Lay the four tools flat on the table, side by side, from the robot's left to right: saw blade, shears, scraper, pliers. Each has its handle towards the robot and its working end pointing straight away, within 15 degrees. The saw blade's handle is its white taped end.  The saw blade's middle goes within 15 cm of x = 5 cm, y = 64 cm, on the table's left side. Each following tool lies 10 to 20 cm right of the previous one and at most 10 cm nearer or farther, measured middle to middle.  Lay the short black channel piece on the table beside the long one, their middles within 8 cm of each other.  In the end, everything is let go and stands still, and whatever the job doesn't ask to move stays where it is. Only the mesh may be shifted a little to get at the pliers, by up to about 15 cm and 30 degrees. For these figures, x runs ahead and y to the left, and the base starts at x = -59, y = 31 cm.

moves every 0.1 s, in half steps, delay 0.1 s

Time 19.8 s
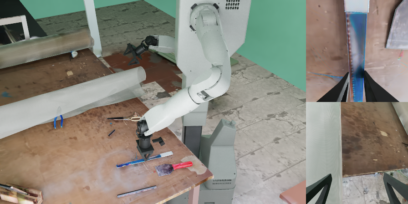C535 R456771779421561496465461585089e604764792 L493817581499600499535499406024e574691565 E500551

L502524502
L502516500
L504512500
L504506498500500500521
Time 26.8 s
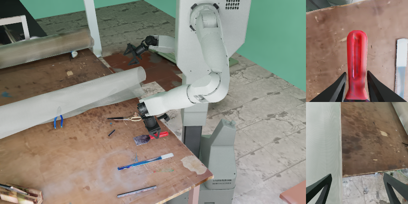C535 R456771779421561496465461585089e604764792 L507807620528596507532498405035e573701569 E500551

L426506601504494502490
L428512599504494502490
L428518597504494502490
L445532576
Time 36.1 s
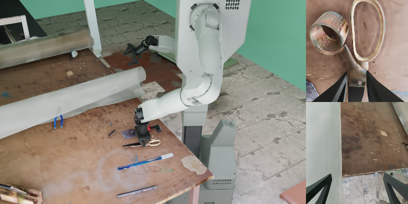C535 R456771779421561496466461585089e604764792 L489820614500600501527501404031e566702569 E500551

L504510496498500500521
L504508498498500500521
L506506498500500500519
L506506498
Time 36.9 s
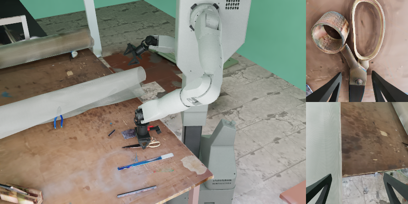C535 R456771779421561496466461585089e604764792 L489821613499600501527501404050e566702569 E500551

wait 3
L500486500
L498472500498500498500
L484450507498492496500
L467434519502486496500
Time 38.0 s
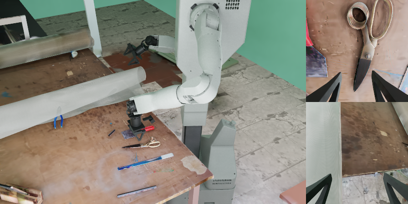C535 R456771779421561496466461585089e604764792 L480808617507600501544498410050e561704571 E500551

L412506565508464490494
L408506565510462492500
L401504568512462492495
L402506566512460492500e434574568
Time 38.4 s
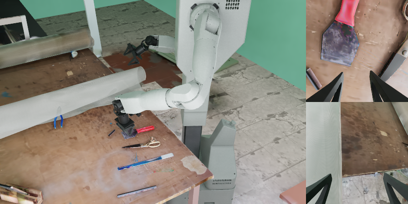C535 R456771779421561496466461585089e604764792 L465810628514599510566498425043e549718580 E500551

L404506565512462492495e437566570
L411508569514464493500
L436508554510474494500
L455502536506482496500
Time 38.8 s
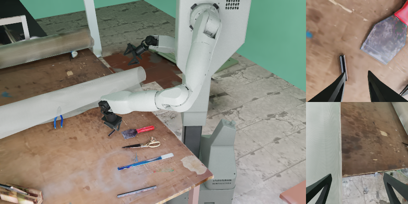C535 R456771779421561496466461585089e604764792 L448812639515597521583499444038e538729591 E500551

L478498513502490498500
L488496502
L496498498
L496498498
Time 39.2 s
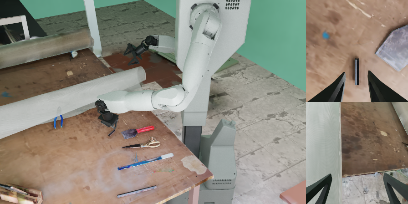C535 R456771779421561496466461585089e604764792 L444812643515596523586499449038e534731596 E500551

L496498500
hold
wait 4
L498512496502500502500
L496522494
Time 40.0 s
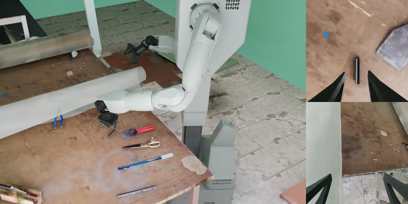C535 R456771779421561496466461585089e604764792 L443812642515596523586499450038e534731596 E500551

L498532492
L498534494
L500530502502500500500
L502526504
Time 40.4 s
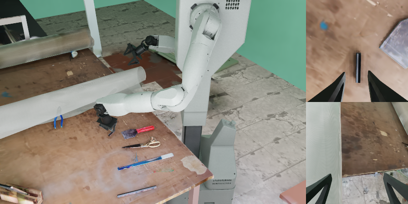C535 R456771779421561496466461585089e604764792 L441816640513596524587500451038e534732597 E500551

L504520502
L504518502
L506516502
L504514504
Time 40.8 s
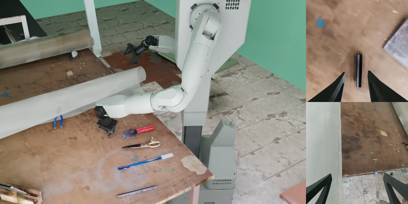C535 R456771779421561496466461585089e604764792 L441819640513596524587501451038e533733598 E500551

L506512504
L504510502
L504508504500502500463
L504506502500502500463
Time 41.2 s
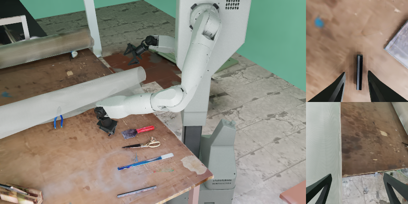C535 R456771779421561496466461585089e604764792 L441820640513596524587501451030e533734599 E500551

L506504504502502500477
L506504504502502500494
L506504502500502498492
L504504502500500498492
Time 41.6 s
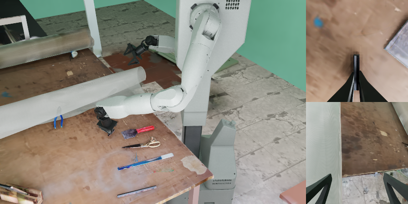C535 R456771779421561496466461585089e604764792 L441821640513596524587501451008e533734599 E500551

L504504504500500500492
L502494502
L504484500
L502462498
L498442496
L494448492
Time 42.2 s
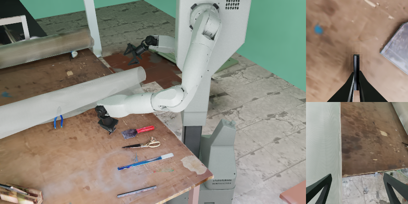C535 R456771779421561496466461585089e604764792 L443818641515596525586500450008e534733597 E500551

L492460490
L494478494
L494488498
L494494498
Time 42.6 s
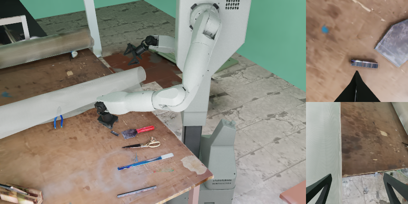C535 R456771779421561496466461585089e604764792 L443812640514596524587500450000e535731595 E500551

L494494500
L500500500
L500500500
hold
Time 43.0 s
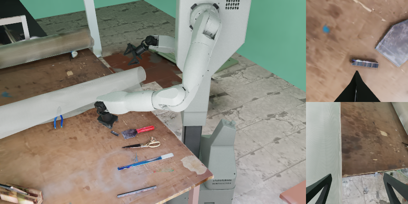C535 R456771779421561496466461585089e604764792 L443811640514596524587500450000e535731595 E500551

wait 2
L502502498500492498514
L506500498502486498513
L508500498506470496528
L512502496508456496519
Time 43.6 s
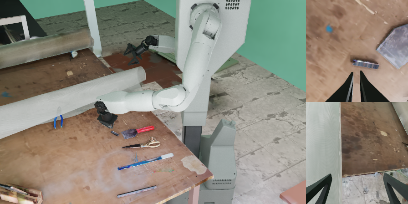C535 R456771779421561496466461585089e604764792 L442811641512596527591500458015e536731594 E500551

L516508497508450496517
L518510497508448496509
L516508499510448496506
L514508499510448498500
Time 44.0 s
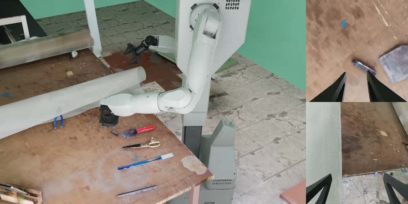C535 R456771779421561496466461585089e604764792 L443810641502593536600501493035e543732592 E500551

L512508498510448498500
L516510499510450498500
L516512501510450500500
L516512503508448500500
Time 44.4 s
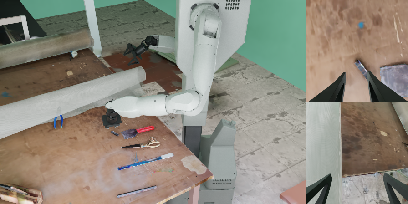C535 R456771779421561496466461585089e604764792 L443810640488591541596501527036e551734591 E500551

L518514505508448502500
L518514511510450502500e571548535
L521514515512450502500e572556547
L519516517512450504500
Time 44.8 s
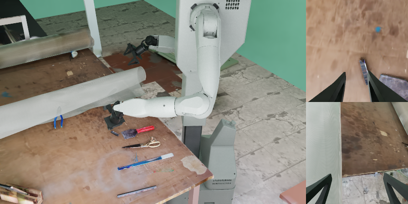C535 R456771779421561496466461585089e604764792 L442809638468587536577502564036e564740594 E500551

L521518519508464502500
L521518519506478500500
L512512512504492498500
hold
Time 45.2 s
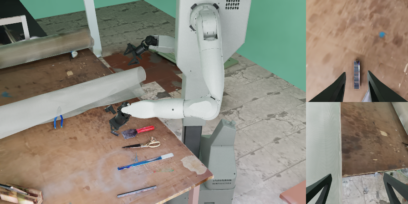C535 R456771779421561496466461585089e604764792 L446812641459585532560499580036e573748602 E500551

L496496494
L496496496
hold
hold
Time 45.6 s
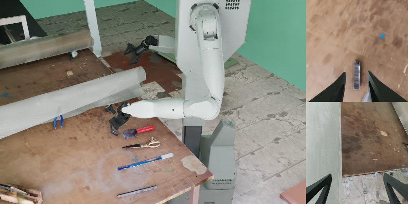C535 R456771779421561496466461585089e604764792 L445811640458585532560499580036e574749603 E500551

hold
L500514500
L500526500
L500534500
L502540506
L500536506
L498528506
